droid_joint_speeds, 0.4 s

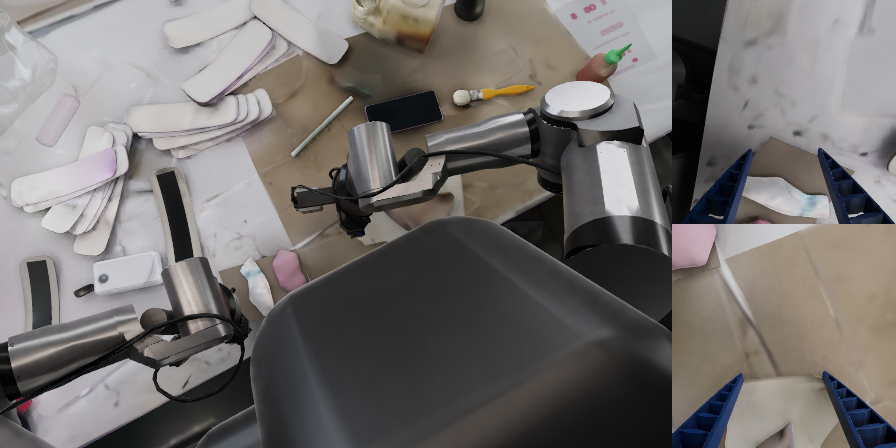R joints -48 -49 70 -109 129 -68 92, 286 -110 38, 5 15 -99, 95 -33 0, 79. L joints -67 55 -100 -123 -126 -69 66, 203 198 40, -5 15 -99, 94 34 0, 63. Camera 138 -11 905, 15 -8 -99, -46 -89 0

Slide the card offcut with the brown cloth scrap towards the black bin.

[0.07, 0.07, 0.05, 0.16, 0.08, 0.13, -0.04, 0.21, 0.15, -0.10, 0.02, 0.17, -0.10, 0.03, 0.01, 0.37]
